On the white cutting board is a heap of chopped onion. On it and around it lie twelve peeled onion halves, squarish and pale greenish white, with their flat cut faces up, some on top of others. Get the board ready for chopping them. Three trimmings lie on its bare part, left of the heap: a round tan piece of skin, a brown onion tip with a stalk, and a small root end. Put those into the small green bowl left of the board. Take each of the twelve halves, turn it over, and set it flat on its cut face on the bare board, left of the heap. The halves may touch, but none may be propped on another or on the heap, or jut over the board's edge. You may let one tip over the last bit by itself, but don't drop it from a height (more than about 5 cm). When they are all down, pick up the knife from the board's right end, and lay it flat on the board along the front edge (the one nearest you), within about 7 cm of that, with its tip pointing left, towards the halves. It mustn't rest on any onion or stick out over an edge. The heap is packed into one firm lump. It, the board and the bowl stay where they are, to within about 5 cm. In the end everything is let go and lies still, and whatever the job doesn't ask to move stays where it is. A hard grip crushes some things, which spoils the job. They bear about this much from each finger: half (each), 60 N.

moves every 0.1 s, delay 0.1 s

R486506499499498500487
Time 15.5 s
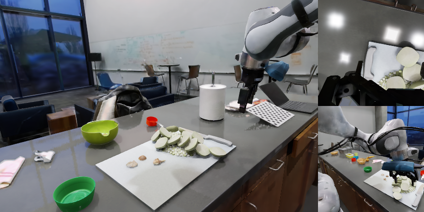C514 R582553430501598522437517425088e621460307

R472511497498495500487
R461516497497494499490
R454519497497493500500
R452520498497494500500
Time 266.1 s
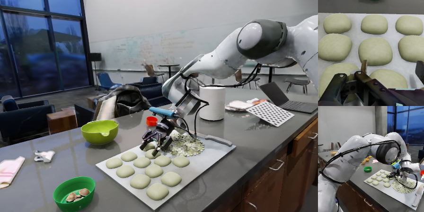C514 R481597432440553440430500571077e579494392

hold
hold
hold
hold
hold
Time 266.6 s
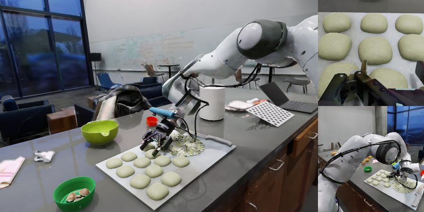C514 R481598432440553441430500571077e579494392

hold
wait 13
R506484503502497500500
R511466506505493500500
R523462510510487500483
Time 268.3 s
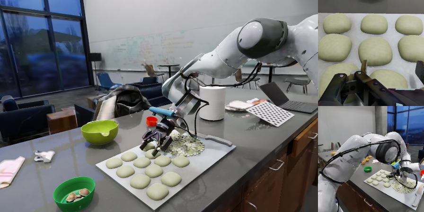C514 R481595433440554441430499571077e580492390

R534463512514481499483
R543474515516477499486
R548484517517475499500
R550493518517474500500
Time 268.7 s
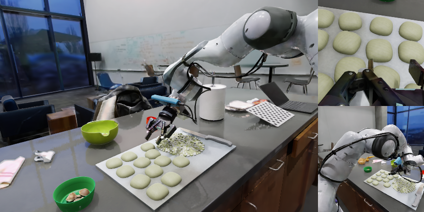C514 R490584437450563441419491558059e582487387

R551498519517473500500
R551500519517473500500
R551500520517473500500
R551499520517473500500
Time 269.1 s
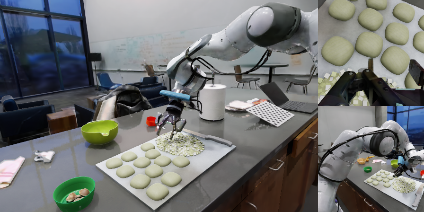C514 R504584442464574443408483536059e584484386

R551498520517473499500
R552498520517473499500
R552498519517473499500
R553499518516473499500
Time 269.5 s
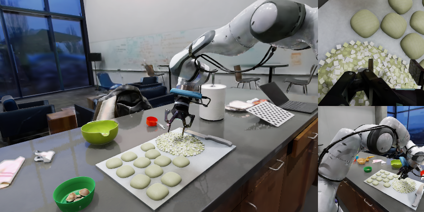C514 R517583449476584450403479511059e586481384

R554501517517473499500
R553502518518474499500
R553503518518474498500
R553502517518474498500
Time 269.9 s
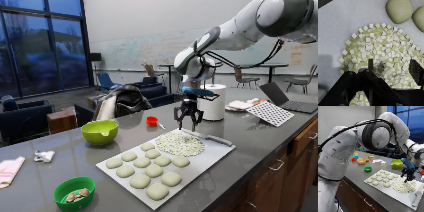C514 R531583455487591461403480485059e588477380

R553501517518473498500
R553501516518473498500
R553500516518473498500
R550499515517474498500
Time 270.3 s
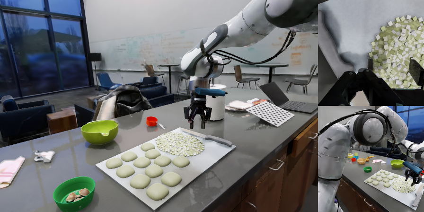C514 R545584461494597476409485461059e591472375

R545498513515477498500
R539498511512479498500
R527499507508484498500
R522499506507486498500
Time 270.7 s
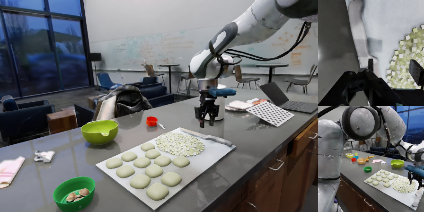C514 R555583465497599488417491445059e594468370

R519499507507487498500
R519499508506488498500
R518498507506489498500
R517498507505489498500
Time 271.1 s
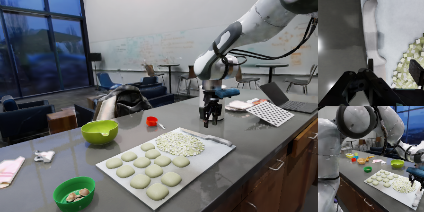C514 R559583466498600494421495439059e595467367

R516498507505490498500
R516498507505490497500
R516498507505490497500
R513499506503491498500
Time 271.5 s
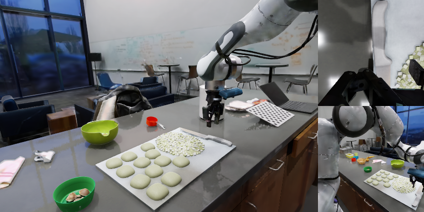C514 R562583467499600498424498435059e596466366

R510499505502492498500
R507499505501494498500
R506499505501494498500
R505499505501494498500
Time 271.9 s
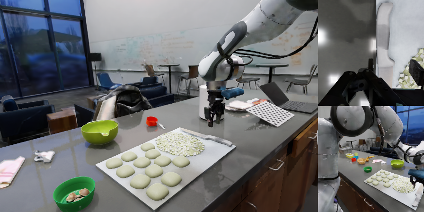C514 R563583468499600499425498434059e596465365

R505499505501494498500
R504499505501496498500
R503499504
R502499503
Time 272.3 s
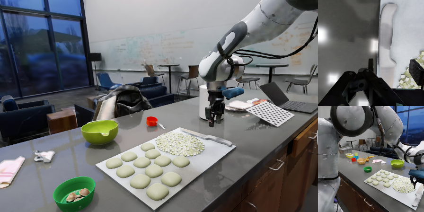C514 R565583468500600500428500431059e596465365

R500499503
R499499502
R499499502
hold
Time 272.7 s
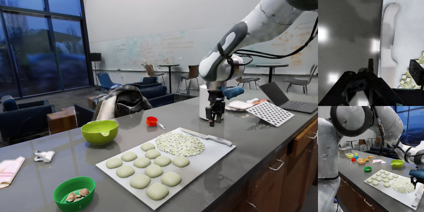C514 R565583469501600500428501430059e596465365

hold
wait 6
R499516499
R498531498
R497534499
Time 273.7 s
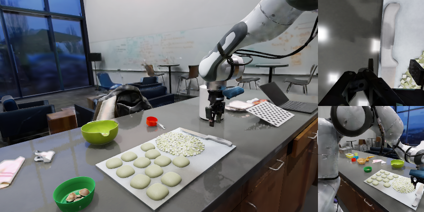C514 R565584469501600499428500430059e596466366

R497541499
R497542500
R498537500
R499531500
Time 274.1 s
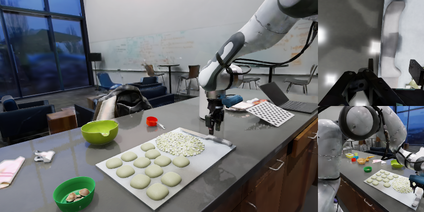C514 R564596468501600498429499429060e596469371

R499521500
R499513500
R499507500
R499504500
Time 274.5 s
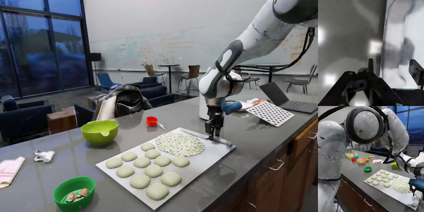C514 R564601468500600498429499429060e596471374

R499503500
R499503500
R500503499502502500460
R500503499501501500460
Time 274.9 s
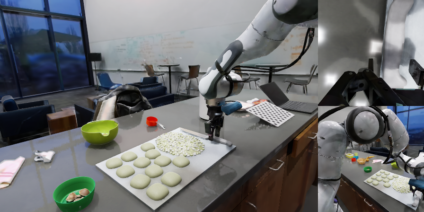C514 R564601469500600499429500430057e595471374

R500502498501501500460
R500501499500500500460
R500500499500500500463
R500499500500500500471
